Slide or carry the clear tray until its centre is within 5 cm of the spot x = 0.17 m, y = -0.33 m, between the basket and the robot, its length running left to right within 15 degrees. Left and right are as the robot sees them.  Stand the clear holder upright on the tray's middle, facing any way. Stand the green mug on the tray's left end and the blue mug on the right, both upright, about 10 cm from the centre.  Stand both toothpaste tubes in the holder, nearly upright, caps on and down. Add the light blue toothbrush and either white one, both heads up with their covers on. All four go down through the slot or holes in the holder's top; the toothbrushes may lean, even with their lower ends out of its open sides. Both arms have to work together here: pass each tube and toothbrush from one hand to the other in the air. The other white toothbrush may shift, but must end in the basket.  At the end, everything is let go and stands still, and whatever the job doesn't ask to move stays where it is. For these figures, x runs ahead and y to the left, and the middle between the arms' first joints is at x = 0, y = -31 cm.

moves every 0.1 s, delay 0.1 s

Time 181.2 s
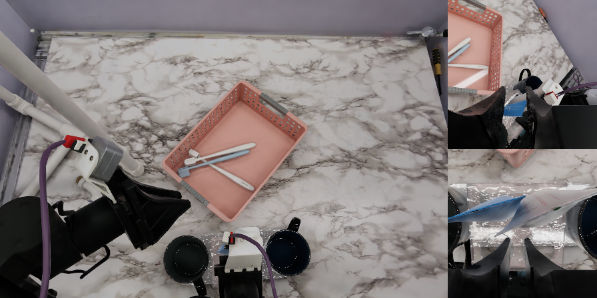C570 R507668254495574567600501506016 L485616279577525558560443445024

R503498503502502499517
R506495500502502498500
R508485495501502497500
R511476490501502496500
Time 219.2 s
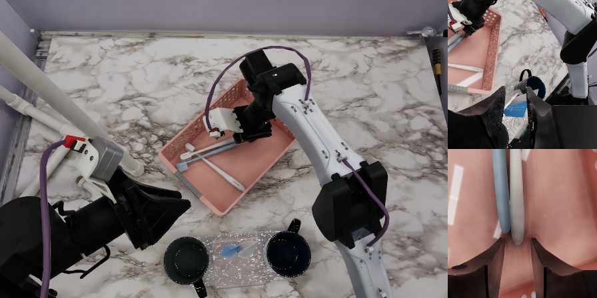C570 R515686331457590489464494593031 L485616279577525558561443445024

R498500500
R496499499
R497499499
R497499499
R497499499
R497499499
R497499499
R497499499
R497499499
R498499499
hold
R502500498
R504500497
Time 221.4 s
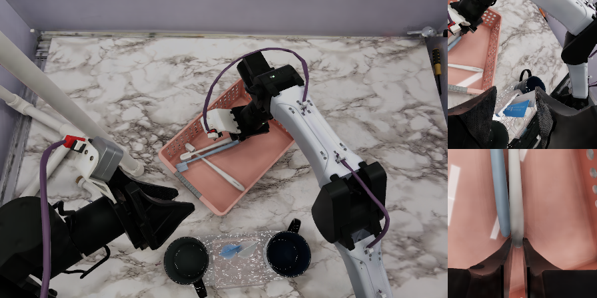C570 R513686332457590490463492593012 L485616279577525558561443445045

R513485494497501499490
R511473498500503502490
R505460503503505506490
R501454503507511512490
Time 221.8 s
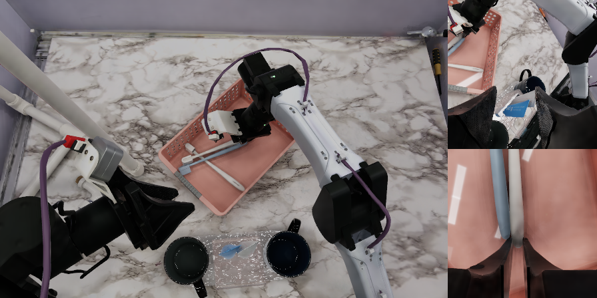C570 R514686329458590487463496593012 L485616279577525558561443445045

R497449503510515518490
R496449497511518522490
R492448501513520525490
R492452502513521526490
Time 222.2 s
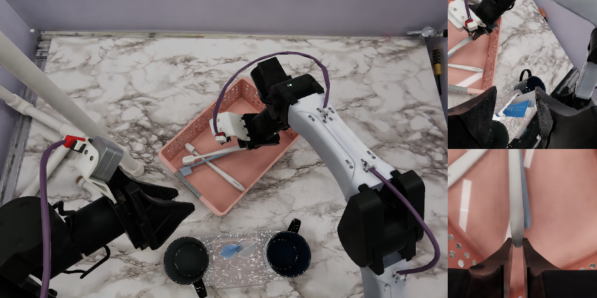C570 R517679322450586493477495597012 L485616279577525558561443445045

R493455500512522526490
R493456500512522526490
R493455500512522526490
R493453501513522526490
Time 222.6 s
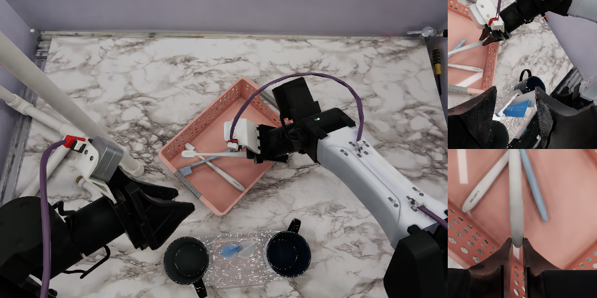C570 R518673313437577508499489599012 L485616279577525558561443445045

R494453500512522525490
R495453499512522525490 L500498502501500499500
R496454498511522524490 L500497503
R497455497512522524490 L508497510502498498500
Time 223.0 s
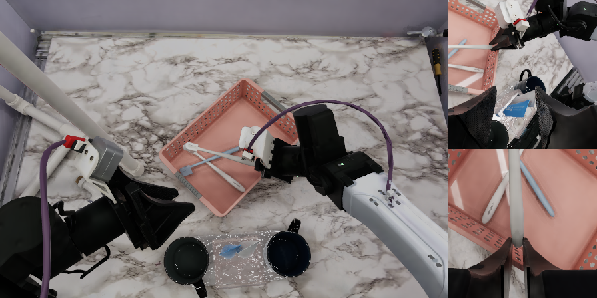C570 R519666306428565526523487596012 L485616279577525558561443445045

R498455497512522523490 L516497518503498497500
R500456499512523522490 L527501525503498497500
R499457499512522520490 L534504528502499498500
R499460504512519517490 L530502525502498498500
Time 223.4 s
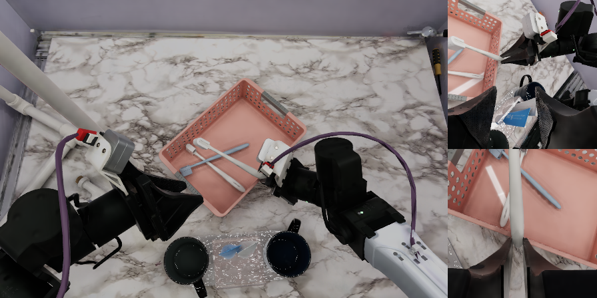C570 R521661297425552542544490590012 L490619283577525559561443445045

R500462502512519517490 L530498525502498497500
R502463500512519517490 L530489525505498495500
R502467500511516514490 L526484522506499495500
R501463500512516515490 L525488522504499496500
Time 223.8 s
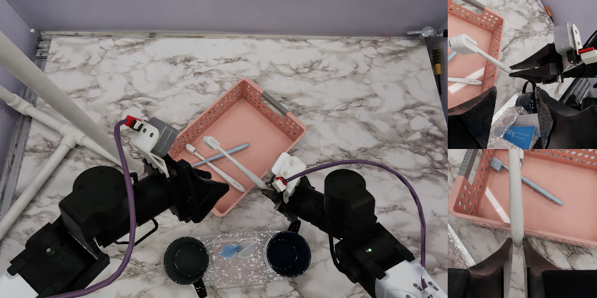C570 R521658291427543554557494582012 L499625289577529557562443446045

R501462503512516515490 L522489519503498496500
R501465501511516515490 L522487519504498496500
R501467505511514512490 L517487514504499496500
R501469511511511510490 L513488513503499496500
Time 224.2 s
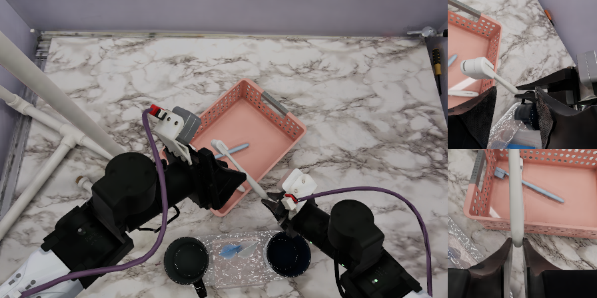C570 R521654286429535562565497576012 L506627294577529557562443446045

R501472514510509508490 L511487512503499496500
R501476514509507506490 L512486512503499496500
R500476512509506506490 L512488511503499496500
R500476511510505506490 L511489510502499497500
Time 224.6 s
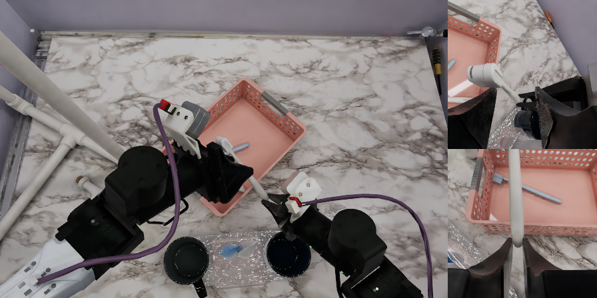C570 R521653286432532565569498573012 L509628296577528558562443446045

R499475511510504506490 L511488509502499497500
R499475511510504505490 L511487510503499497500
R499475511510504505490 L509487508503499497500
R498475510510503505490 L507487507503499497500
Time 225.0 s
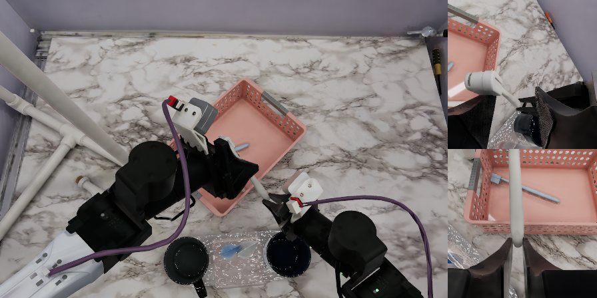C570 R522653286433532567570498571012 L511629298577529557562443446045

R498476510509502505490 L505486505503499497500
R498480508508502504490 L504485504503499496500
R499485507506502503490 L504486504503499497500
R499489505504501502490 L504486504502499497500
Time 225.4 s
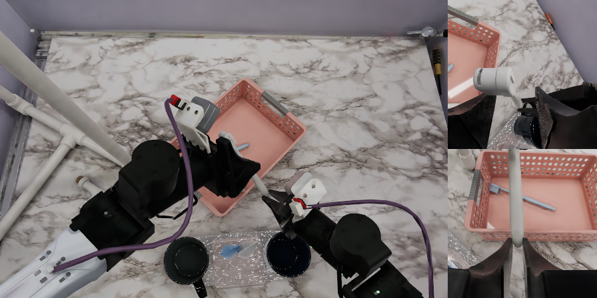C570 R521649287433526569571496570012 L512629298577528558562443446045

R499493503 L504488503502499497500
R499496502 L502493502
R500498501
hold
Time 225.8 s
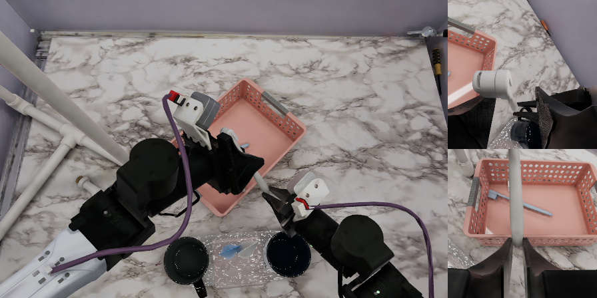C570 R521648288433523571572495569012 L513625299577524559560443445045

L500503500
L500503500
L500503500
L500502499
hold
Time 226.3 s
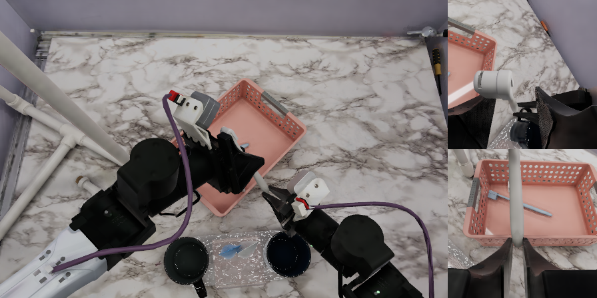C570 R521647288433523571572495569012 L513625299577524559561442445045

hold
hold
hold
L499501500500501501460
L499502500500501501460
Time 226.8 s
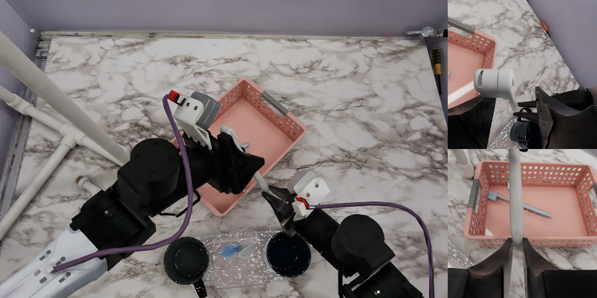C570 R521647288433523571572495569012 L513625299577524559561442445039

L499501500500500500468
R500502499 L500501499500501500494
R500502499 L500501499500501500495
R500502499 L500501499500501500495
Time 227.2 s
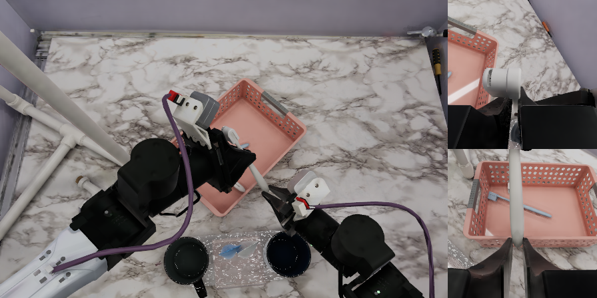C570 R521647289433522571572495569012 L513625300576525560561443446007

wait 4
L501501498
hold
hold
hold
R500503499499500499519
R500505498498500499519
R506506490497498498517
R511505483497497497500
R516500479498492495500 L497501503
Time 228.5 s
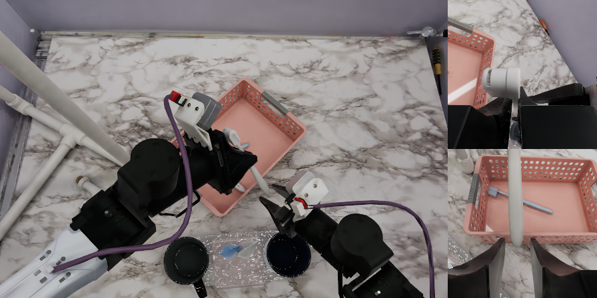C570 R522648287433525570571495570030 L513625299578525558560442444007

R519500478499488493500 L497501504501497502495
R518506494497484488500 L501502495504499505495
R512508508496479485500 L505502486508501508495
R506506518496478484500 L510502473511504512495
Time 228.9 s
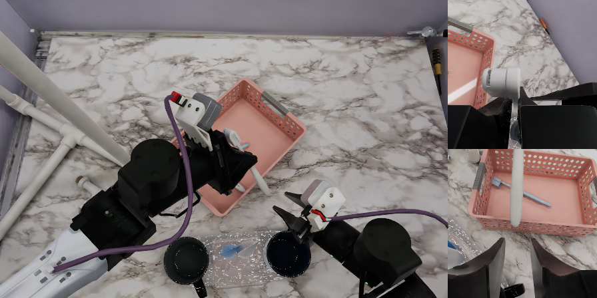C570 R528645284429529564565491576030 L514626298578525558560443443007

R504507519496478485500 L513499465514505514495
R503512511495481487500 L510494466515504513495
R503509510496482488500 L508493467515504513495
R504509512495483488500 L507496468515504513495
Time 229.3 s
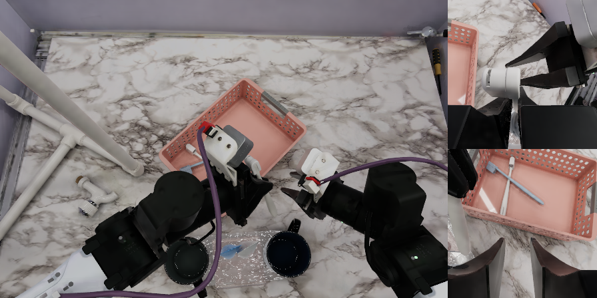C570 R530645293425543551550486585030 L521626286581526552558456431007

R504510513495484488500 L506500471514504513495
R504513515494484487500 L506502467515506514495
R502516514494483486500 L505503466516507515495
R501515509494485488500 L500502475514504513495
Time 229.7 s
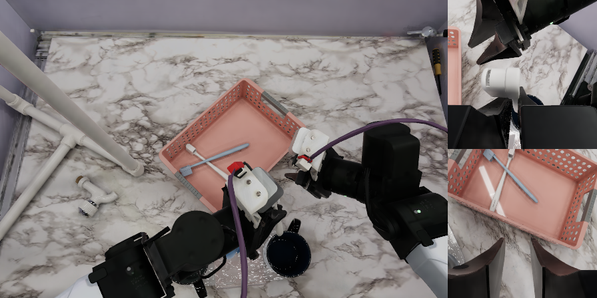C570 R532645300425553540536482591030 L526626273584527547553471421007

R499519509494484487500 L498503474515506514495
R498522509493483486500 L496505474517506515495
R492526514493481484500 L493510472519508516495
R488532514492480482500 L490513470520510517495
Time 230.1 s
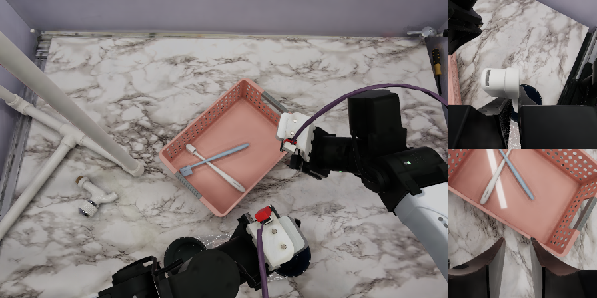C570 R531647307428563528520481596030 L528627263586529541546488412007

R483539510492480481500 L487515472520511518495
R479542506492480480500 L486514476520510517495
R487534500493486485500 L488508486516506513495
R488535499493487485500 L488509486515505512495
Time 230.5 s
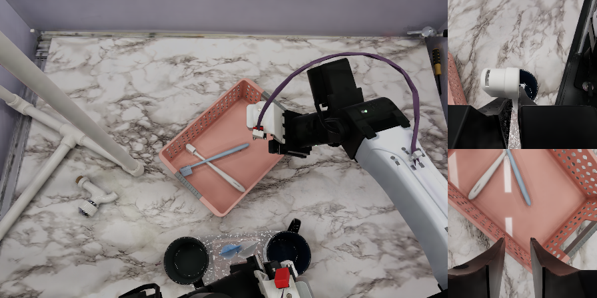C570 R524655315435575511498483599030 L527632251588534533532509406007

R487535499493487485500 L488510485515505512495
R486530502494489487500 L488509486513504511495
R484537500493488485500 L489509483513506511495
R486538495492488484500 L489508487513505511495
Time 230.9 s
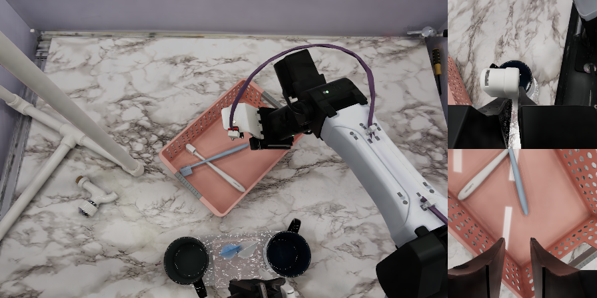C570 R518662319442582502484486598030 L526635244588538529522522405007

R487535498493488485500 L488508488513504511495
R490532497493489486500 L489505493509502508495
R495529494493491488500 L490502500506500506495
R499524493493493489500 L490500506504497504495
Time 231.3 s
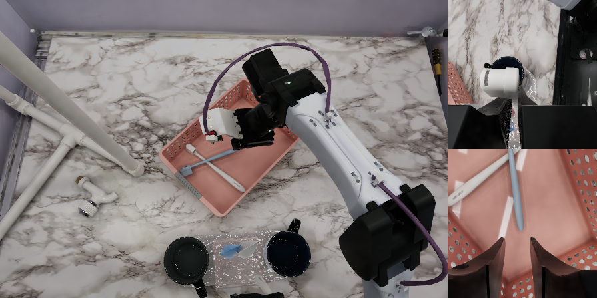C570 R511669322451587494471491595030 L525637239587541526512532406007

R501521492494495490500 L491499507503497503495
R501519492494496491500 L492498506503497502495
R501519491494496492500 L492498506503497502495
R500519492494496492500 L493498505502497501495
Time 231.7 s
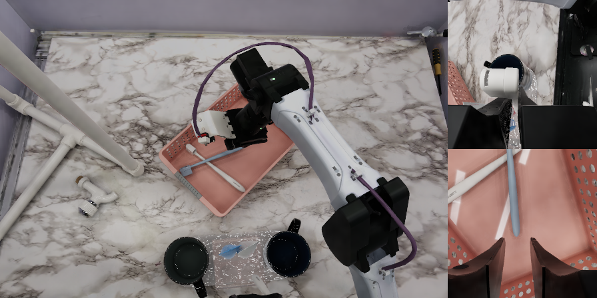C570 R509672323456589491466493594030 L524638239587542526512534407007

R500519492494496493500 L496499504
R501519492494497493500 L498500502
R503518490493498493500 L499502501
R505515489494499494500
